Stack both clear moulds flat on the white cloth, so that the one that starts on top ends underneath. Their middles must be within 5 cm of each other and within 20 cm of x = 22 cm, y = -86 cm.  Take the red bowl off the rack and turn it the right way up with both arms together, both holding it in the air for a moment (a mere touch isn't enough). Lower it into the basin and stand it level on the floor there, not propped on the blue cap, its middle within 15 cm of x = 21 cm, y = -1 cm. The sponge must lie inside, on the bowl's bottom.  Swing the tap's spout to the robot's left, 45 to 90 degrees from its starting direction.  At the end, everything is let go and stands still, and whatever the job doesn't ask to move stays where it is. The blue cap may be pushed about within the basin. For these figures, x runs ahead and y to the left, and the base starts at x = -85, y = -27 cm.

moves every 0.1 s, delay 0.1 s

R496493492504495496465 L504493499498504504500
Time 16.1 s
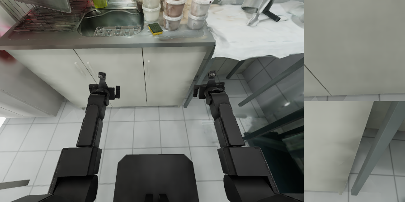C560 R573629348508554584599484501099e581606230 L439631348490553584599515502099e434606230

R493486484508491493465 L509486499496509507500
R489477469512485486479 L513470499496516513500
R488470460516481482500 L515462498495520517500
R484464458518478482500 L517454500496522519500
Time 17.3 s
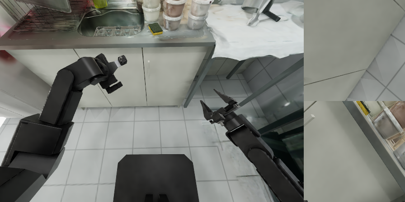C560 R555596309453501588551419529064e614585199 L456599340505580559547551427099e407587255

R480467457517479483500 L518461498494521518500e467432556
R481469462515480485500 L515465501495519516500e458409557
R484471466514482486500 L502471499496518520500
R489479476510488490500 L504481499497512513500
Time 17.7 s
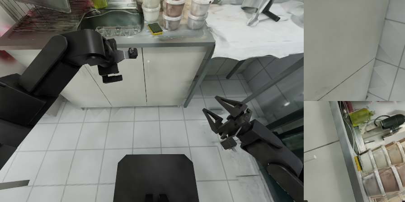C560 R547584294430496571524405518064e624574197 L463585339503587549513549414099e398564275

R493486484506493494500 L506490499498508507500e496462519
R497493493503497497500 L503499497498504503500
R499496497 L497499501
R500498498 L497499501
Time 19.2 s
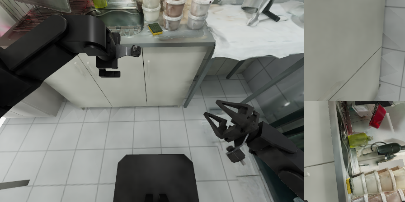C560 R545579288423496564516402513064e628568197 L465581338500588547500547412099e395548283

B517508501
B518508501
B519509501
B519509501
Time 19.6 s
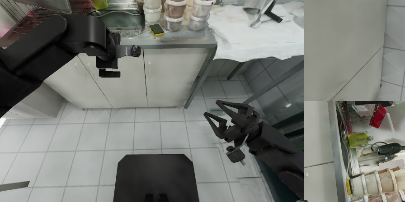C560 R545578292423496564516402513064e629567202 L465580342500588547501547412099e395548285

B519509501
B519509501
B518509500
B518509501
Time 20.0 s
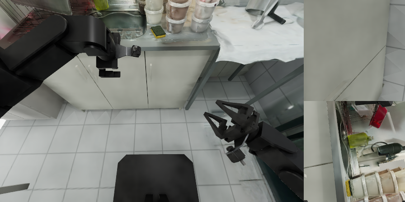C561 R545580288424496565516402513064e628569196 L466582339501588547499547412099e396550284

B518508501
B518508501
B519508501
B519509501
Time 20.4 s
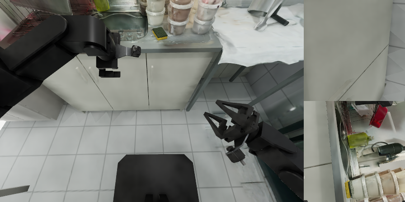C561 R543580287424496565516402513064e626569195 L464582337501588547500547412099e393550282

B519509500
B519509500
B519509501
B518509501
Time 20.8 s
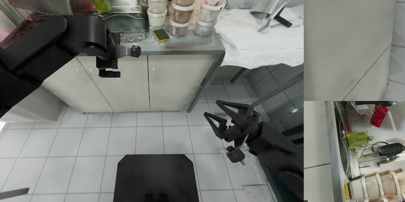C561 R543577290423496564516402513064e627566199 L463579340500588547500547412099e393547284

B518509501
B518509501
B518508501
B519508501
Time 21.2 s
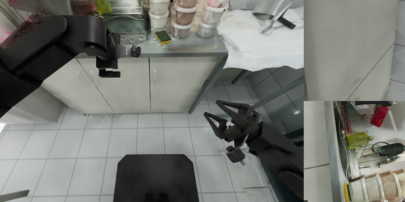C560 R543577288423496564516402513064e627566197 L463578338500588547501547412099e393546282

B519508501
B519509500
B519509500
B518509501
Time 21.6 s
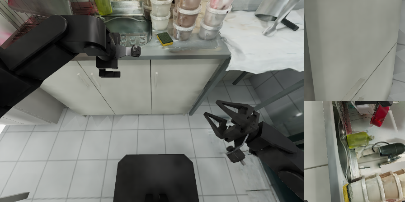C560 R544577289423496564516402513064e628567198 L465579340500588547500547412099e394547284

B518509501
B518509501
B519509501
B519509500
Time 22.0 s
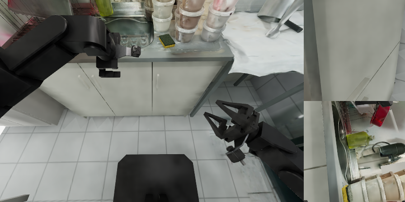C560 R544579290423496564515402513064e628569199 L464581339500588547501547412099e394549283

B519509500
B519508501
B518508501
B518508501
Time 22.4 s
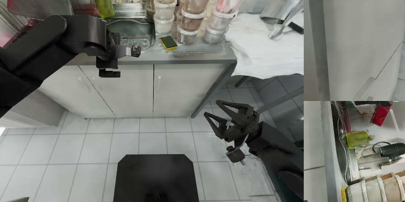C560 R545578290423496564516402513064e629567200 L465580340500588547501547412099e395548284

B518509501
B518509500
B519509501
B519509501
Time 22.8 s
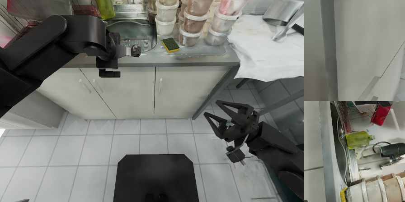C560 R544578290423496564515402513064e629567200 L465580340500588547501547412099e395548284

B519509501
B519509501
B519509500
B518508500
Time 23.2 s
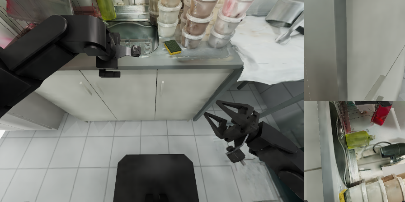C560 R548579289423496564516402513064e632568199 L468580339500588547501547412099e399548283

B518508501
B518508501
B518509501
B519509501
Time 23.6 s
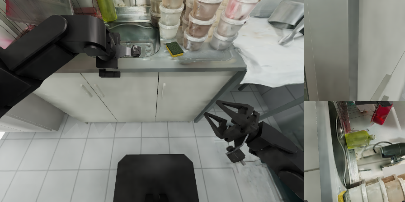C561 R546576291423496564516402513064e629565200 L466577341500588547500547412099e396545286

B519509501
B519509501
B519509501
B519509500
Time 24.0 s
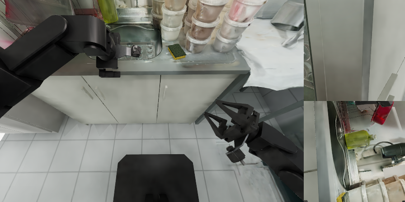C561 R542579289423496563515402513064e626569199 L461581338500588547501547412099e392549281

B519509500
B518509501
B518508501
B518508501
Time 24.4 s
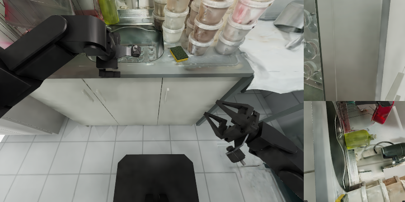C561 R544579288423496564516402513064e628569197 L465581339500588547500547412099e395549283

B518508501
B519509501
B519509501
B519509501
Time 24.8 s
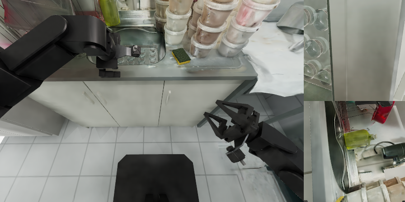C560 R543577289424496565516402513064e626566198 L463579340501588547500547412099e393547285

B519509500
B519509500
B518509501
B518509501
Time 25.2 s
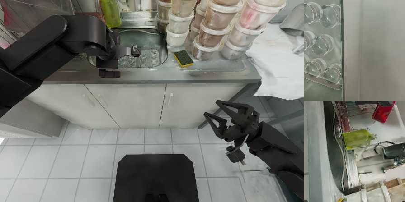C560 R545580289423496564516402513064e629569199 L465581340500588547500547412099e395549284

B518508501
B518508501
B519508501
B519509500
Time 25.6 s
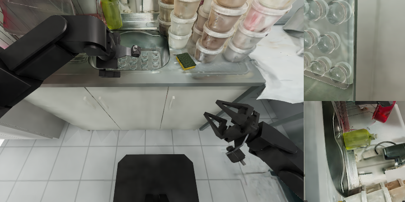C561 R545579288423496563515402513064e629568198 L465581338500588547501547412099e395549282

B519509500
B519509501
B519509501
B519509501
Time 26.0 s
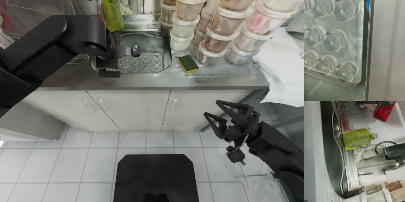C559 R544577293423496564516402513064e628566202 L464578342500588547501547412099e395546286

B518509501
B518509501
B518508501
B518508501
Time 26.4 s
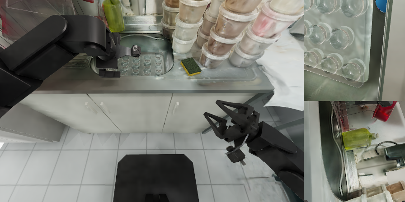C560 R544581292423496564516402513064e628570201 L464583341500588547501547412099e394551285

B519508500
B519509500
B519509501
B519509501
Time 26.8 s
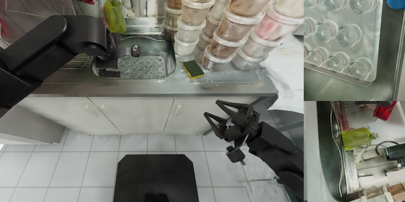C561 R543579288423496564515402513064e627568197 L463581338500588547501547412099e394549282

B518509501
B518509500
B518509500
B519509501
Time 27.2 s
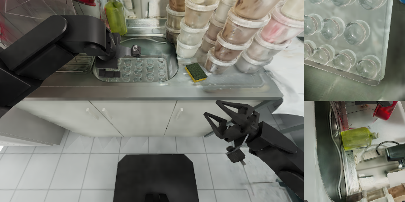C561 R544578290424496564516402513064e627567199 L465579340501588547500547412099e394547285

B519508501
B519508501
B519508501
B518509500
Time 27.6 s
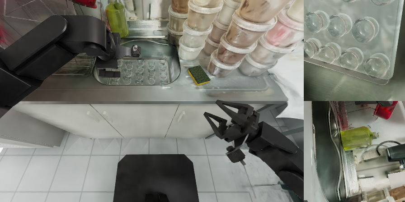C561 R543581288424496565516402513064e626570196 L464582339501588547500547412099e393550284

B518509501
B518509501
B519509501
B514507500
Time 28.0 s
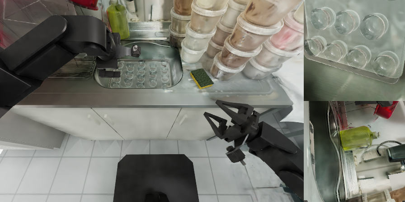C561 R547582289423496564516402513064e631572198 L467584339500588547501547412099e397552283

B510505500
B505503500
hold
hold
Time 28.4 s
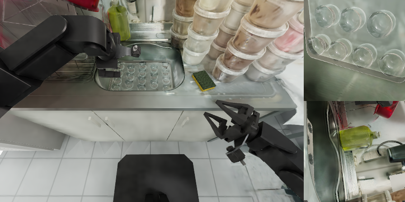C560 R549577289423496564516402513064e633566198 L470579339500588547500547412099e400547284

hold
L500510502498500500500
L500519504495500500500
L500536508491499501500e506494509
L500548511488499501500e510493513
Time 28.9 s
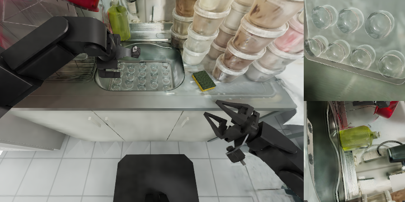C560 R549577289423496564516402513064e633566198 L470585340502591542500542409099e401546285

L498551513487500503500
L499549516487499502500
L500545514489498501500
L499541512490498501500e519501515
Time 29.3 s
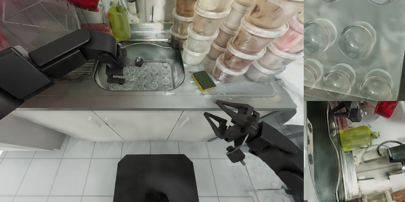C560 R549577289423496564516402513064e633566198 L470601344502596528498528404099e405546289

L498530507492498501500e513497512
L496520505495499503500
L501507504
L503503502
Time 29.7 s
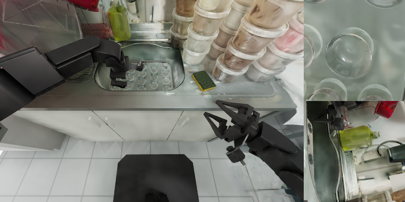C560 R549577289423496564516402513064e633566198 L469611347500598520500520402099e410546293

L503501500
L503501500
L503501501
L503501500
L502501500
hold
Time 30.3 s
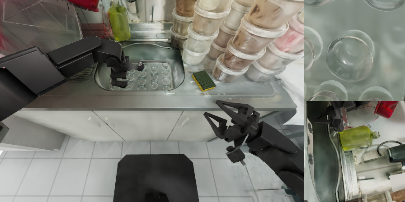C560 R549577289423496564516402513064e633566198 L470611347500598519500519402099e410546293

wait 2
L502512496498500500500
L504523492497500500500
L502531491
L500537489497500500500
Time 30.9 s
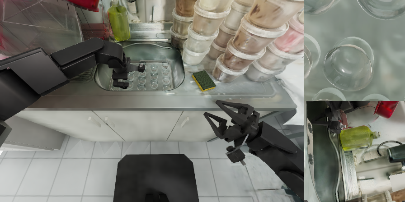C560 R549577289423496564516402513064e633566198 L471615347501598519499519402099e412548293

L497530494
L497522500500499501500
L499510507505499501500
L500504508508499500500
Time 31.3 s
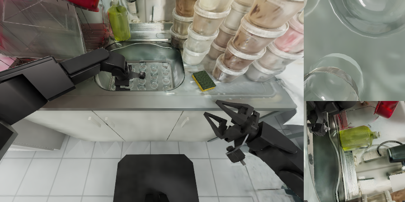C560 R549577289423496564516402513064e633566198 L471624347500598521499521402099e414552293

L501500508509500500500
L501498506508501499500
L502501502505501499500
L501506498
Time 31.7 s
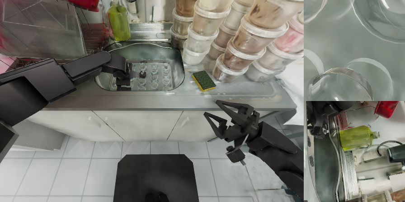C560 R549577289423496564516402513064e633566198 L471624351500595531499531405099e414553292

L499509496
L499510496
L498510495
L497509494
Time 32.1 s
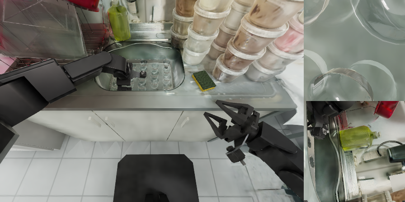C560 R549577289423496564516402513064e633566198 L472624352501595532499532405099e414553292

L496510494
L496509494
L496509494
L496509494
L496509494
L496509494
L496509494
L496509494
L496509494
L497509494
L496509494
L496500495503499500500
L496490496507499500500
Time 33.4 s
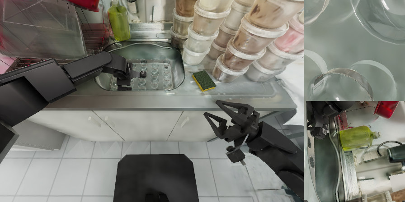C560 R549577289423496564516402513064e633566198 L472623353500594534500534406099e413553292

L498489497512501500500
L498489502518501499500
L501493502515501498500
L499494506513500499500
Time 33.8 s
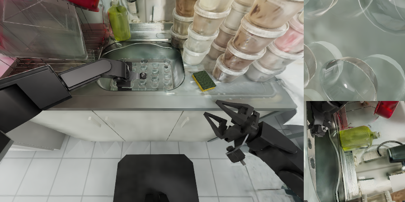C560 R549577289423496564516402513064e633566198 L472621353500587550498550413099e410555289

L500489505509500499500
L502484503507499499500
L504478505507499499500
L508475506507500498500
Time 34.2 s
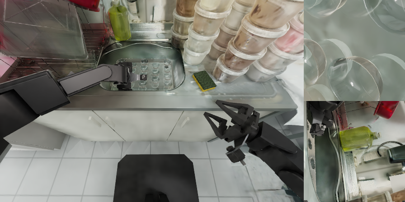C560 R549577289423496564516402513064e633566198 L472619353500581558498558419100e409556287

L510480509505500498500
L512485511504500499500
L511490512504499499500
L515491512504499498500
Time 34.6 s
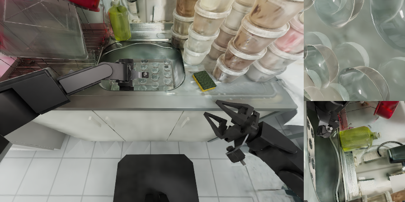C560 R549577289423496564516402513064e633566198 L475615355500579562498562421100e410556288

L509491509509499499500
L506488508515499499500
L504484505519499498500
L504485497520501499500
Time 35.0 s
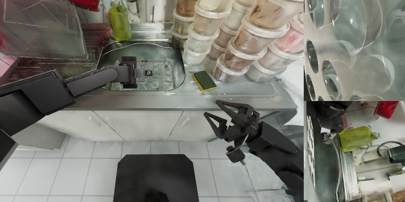C560 R549577289423496564516402513064e633566198 L478611360498568574499574432100e412558288

L505495490510502498500e495514487
L502505488e496510491
L498501496
L498496500
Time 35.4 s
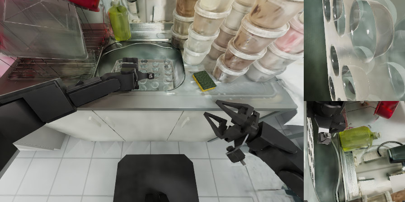C560 R549577289423496564516402513064e633566198 L481609358501558581498581442100e412562285

L498496500
L498496499
L498498499
hold
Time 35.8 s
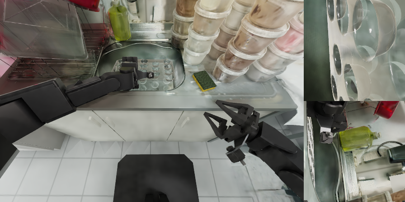C560 R549577289423496564516402513064e633566198 L480608358501558582499582442100e411562285

hold
hold
L500496495502500500460
L500493491504500500460
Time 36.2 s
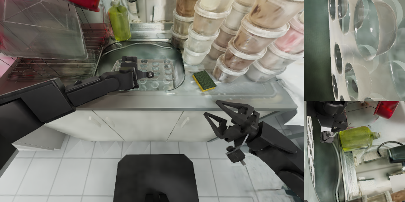C560 R549577289423496564516402513064e633566198 L480608358501557582500582443092e411562285

L500494488504500500460
L501497488503500500460
L501499493502501501460
L502501496500501501468
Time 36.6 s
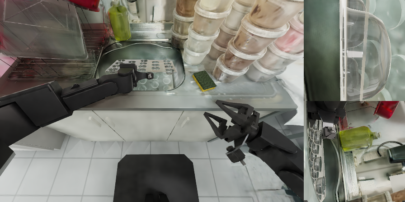C560 R549577289423496564516402513064e633566198 L480605355501553585501585447026e409562283

L501502498500500501482
L501502499500500501483
L500494492499501501483
L499485484
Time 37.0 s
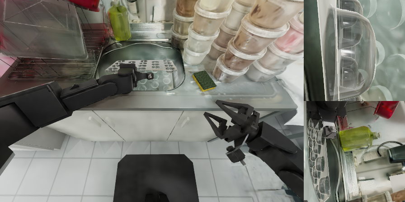C560 R549577289423496564516402513064e633566198 L480604354500553585500585447018e408562282

L498470471501502500490
L499459463503503500490
L503455458506504499490
L505455456509505499490
